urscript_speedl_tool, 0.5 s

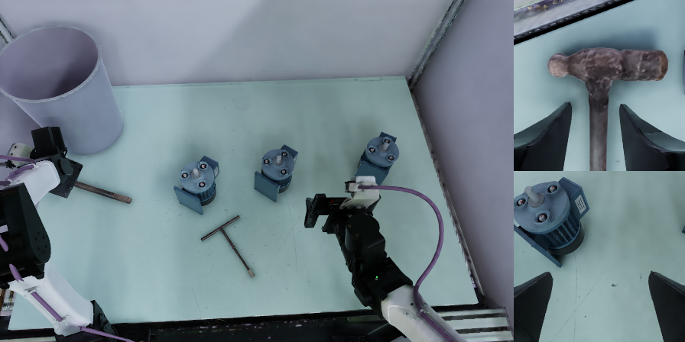R 180 779 344, -14 29 95, 98 17 10, 90. L -498 904 447, -53 79 31, 30 -17 94, 44. Camera 926, 2 88 47, 100 -2 0

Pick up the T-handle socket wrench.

speedl(in_tool([0.000, 0.000, 0.000, 0.00, 0.00, 0.00]), a=5) # right
rq_move(0) # right
speedl(in_tool([0.016, -0.001, -0.028, 0.00, 0.00, 0.02]), a=5) # left
rq_move(128) # left
